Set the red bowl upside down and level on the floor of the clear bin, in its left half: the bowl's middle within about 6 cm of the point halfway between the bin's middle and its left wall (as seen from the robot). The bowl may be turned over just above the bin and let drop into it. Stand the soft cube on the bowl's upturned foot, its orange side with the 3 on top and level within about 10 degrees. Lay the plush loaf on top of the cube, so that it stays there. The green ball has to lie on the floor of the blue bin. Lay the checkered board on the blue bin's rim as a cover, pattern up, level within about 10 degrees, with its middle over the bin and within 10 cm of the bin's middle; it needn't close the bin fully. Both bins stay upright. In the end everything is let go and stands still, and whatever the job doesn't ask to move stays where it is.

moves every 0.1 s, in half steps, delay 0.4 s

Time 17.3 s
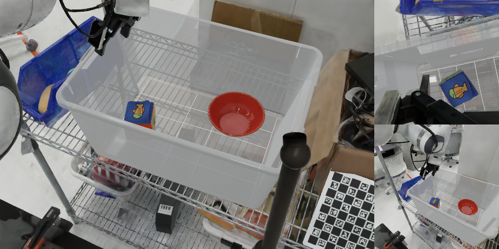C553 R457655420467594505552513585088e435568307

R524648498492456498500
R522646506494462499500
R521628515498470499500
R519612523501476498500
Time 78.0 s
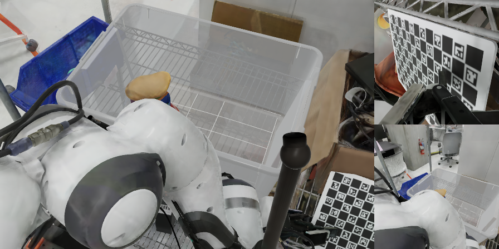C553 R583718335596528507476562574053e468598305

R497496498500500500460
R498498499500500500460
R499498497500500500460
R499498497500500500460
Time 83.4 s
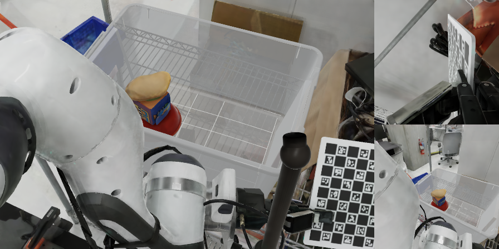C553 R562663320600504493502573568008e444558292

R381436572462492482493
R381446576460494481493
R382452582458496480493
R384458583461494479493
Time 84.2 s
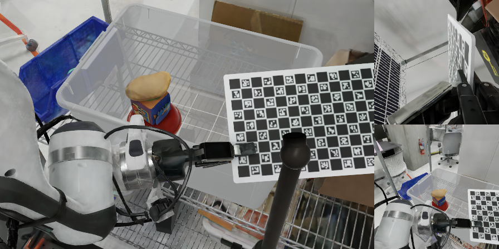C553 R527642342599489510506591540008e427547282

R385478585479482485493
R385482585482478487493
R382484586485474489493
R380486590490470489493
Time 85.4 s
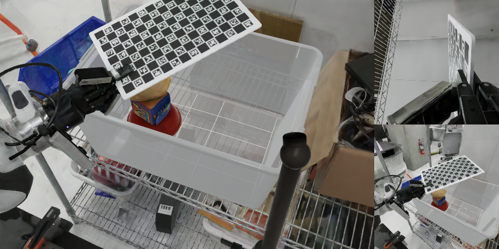C553 R471632382583476550518597516008e413547284

R380508590508436518493
R382514579513432521493
R384520571514430524493
R399544554518450506493
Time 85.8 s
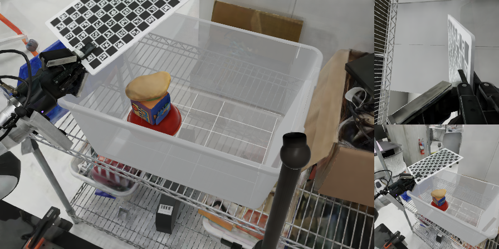C553 R452630395569474567518596519008e410547284

R414572540519470488493
R428604536518490473493
R428630544514498469493
R430642561504498474493
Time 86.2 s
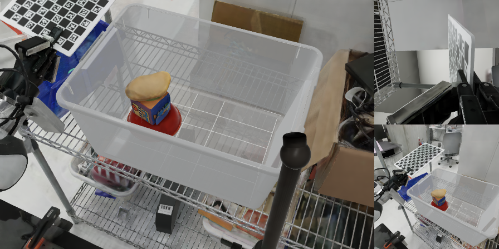C553 R434629406545472585505596529008e409548285

R438642570495498481493
R444634576488498488493
R447624575487498490493
R449620572482498494493
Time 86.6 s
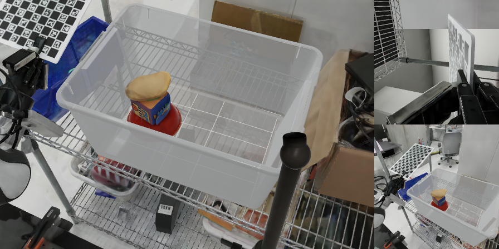C553 R423639408534461585515592536008e405557298

R437626572479494497493e461582547
R454624559473492507493e469560533
R477620547470494512493
R512606530464498523493
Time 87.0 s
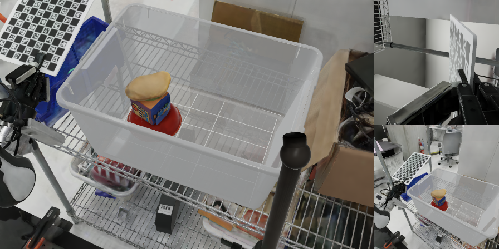C553 R417656415531462587522592532008e400570310

R537596517459500530493
R550578506461502535493
R557560498463502539493
R546538497472500532493e526464480
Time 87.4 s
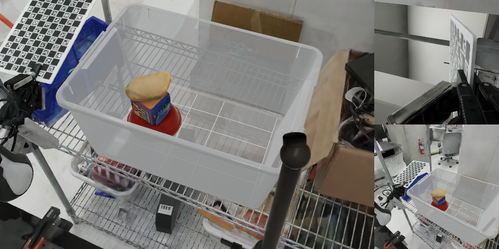C553 R409671421528475593520596520008e397576314

R533526491479498527493e516468481
R515518490486498520493
R501516491491496516493
R494516494496496511493
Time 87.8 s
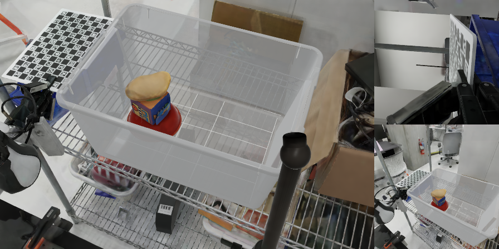C553 R415682422532494595509600503008e400574313

R494516494497496510493
R496516495497496510493
R497514498497496510493
R498512499496496507493
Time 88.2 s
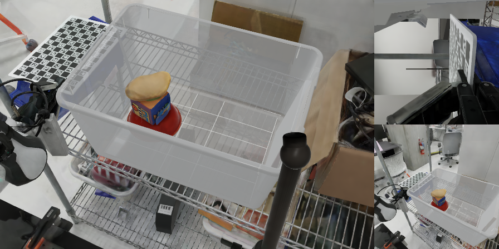C553 R419683422533504594502600496008e402571311

R500506500
hold
hold
hold
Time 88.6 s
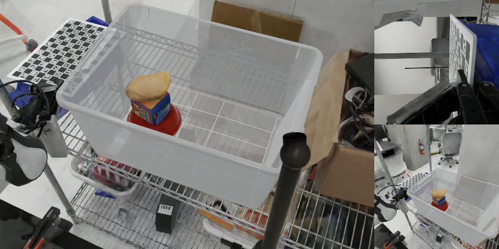C553 R419684421532505595499600495008e402571311

hold
hold
hold
hold
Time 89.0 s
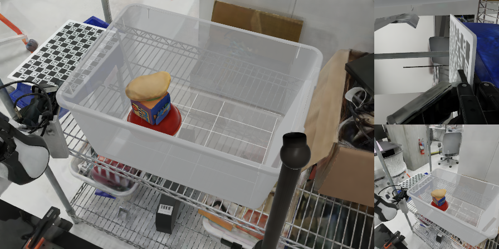C553 R419685421531507595498600494008e402570311

hold
R499518502504502498493
R496534502506502497493
R497542505509502496493
R498548508511502497493
R498546511511502497493
R498540511508502498493e470552527
R498534511507502500525e471544522
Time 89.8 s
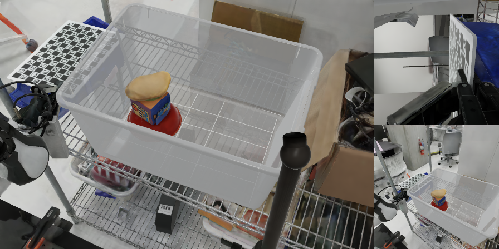C553 R418686421531507595498600494008e401571311

R498528511504504500525
R499522509504504500524
R504520509504506500515
R508520507504506500507
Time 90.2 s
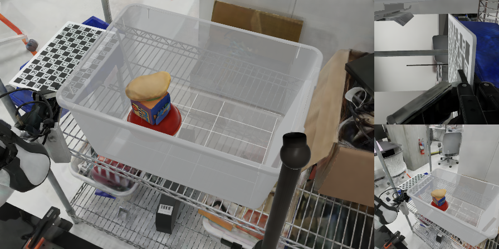C553 R418689420530503595499600497008e400575314

R510522506503506499500
R497520473503506499500
R485516443
R479500413498504499507
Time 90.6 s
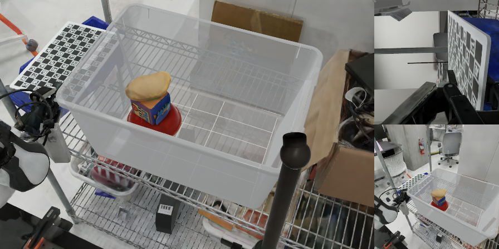C553 R417690421529503596499600497032e398576314

R479482390496506500507
R493454378493512500533
R507426370491516499527
R515412376491516499540
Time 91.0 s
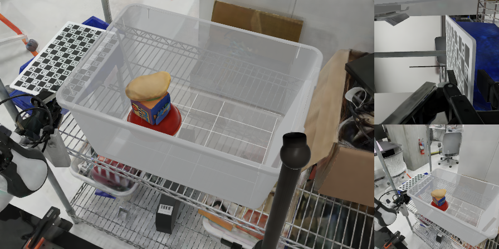C553 R417692418531501595499600499033e396578315

R518410386489514498533
R516424410490510497530
R512440428490508497522
R506460450490504497513
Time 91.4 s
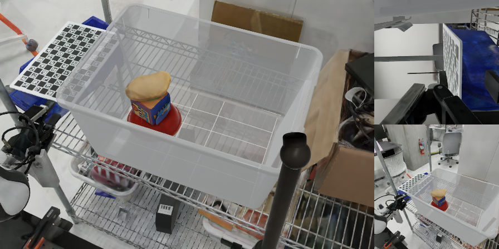C553 R416692406536503593499600497051e393574311

R501476466490502497505
R497486477492502498500
R497490482492502498500
R496492484492500498500
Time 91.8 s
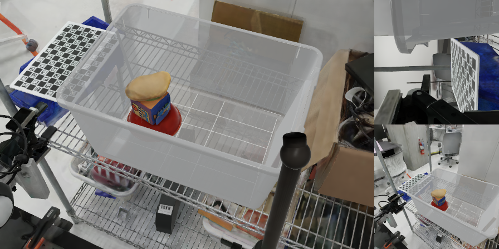C553 R419682393542505590498600495087e395563302

R495492485492500498500
R496490486494500499500
R499490490
R503494495
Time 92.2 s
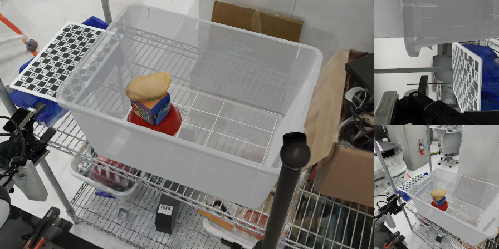C553 R419680391543505590499600495090e396560300

R505498499
R504502500
R502504501
R499506502
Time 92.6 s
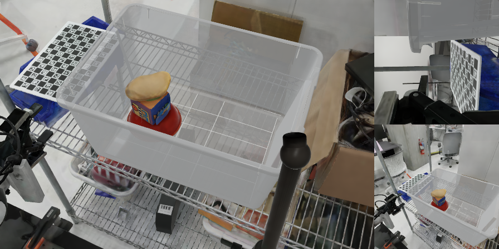C553 R418679390543507590499600492090e397559298

R498504503
R498504503
R498504503
R498504503
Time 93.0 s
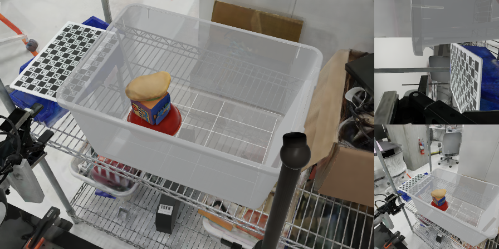C553 R419679389543508590499600492090e398558297

R498504503
R500504504
R500504504
R500504504
R500504504
R500504504
R500502504
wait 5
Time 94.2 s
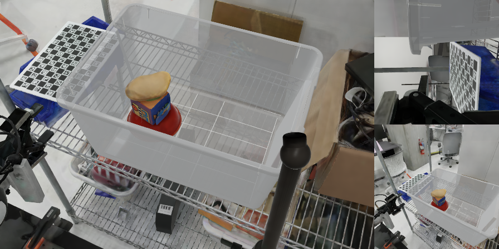C553 R419679390543508590499600491090e397558298

done
